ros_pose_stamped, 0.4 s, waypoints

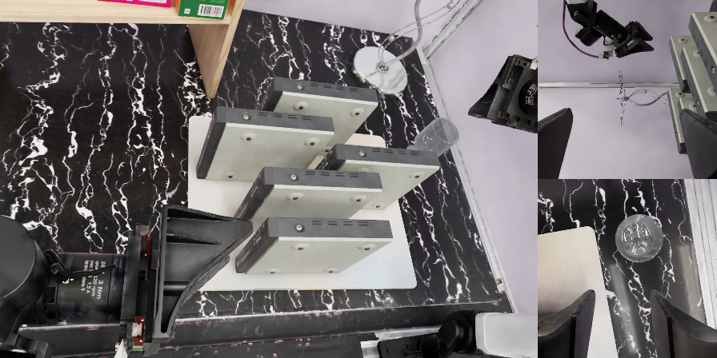R 364 -397 236, 67 -16 -72, -24 -97 -1, 44. L 118 107 315, -9 -100 0, 0 0 -100, 86. Camera 5 202 697, 42 -33 -85, -14 -94 29
right_pose: {position: {x: 0.3639, y: -0.3973, z: 0.2359}, orientation: {x: 0.921, y: -0.114, z: 0.370, w: 0.041}}
right_gripper: {position: 0.0444}
left_pose: {position: {x: 0.1181, y: 0.1070, z: 0.3147}, orientation: {x: -0.034, y: -0.706, z: 0.707, w: 0.032}}
left_gripper: {position: 0.0862}

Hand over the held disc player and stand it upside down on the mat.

right_pose: {position: {x: 0.3617, y: -0.3989, z: 0.2370}, orientation: {x: 0.921, y: -0.116, z: 0.370, w: 0.048}}
right_gripper: {position: 0.0440}
left_pose: {position: {x: 0.1181, y: 0.1070, z: 0.3148}, orientation: {x: -0.033, y: -0.706, z: 0.707, w: 0.033}}
left_gripper: {position: 0.0872}
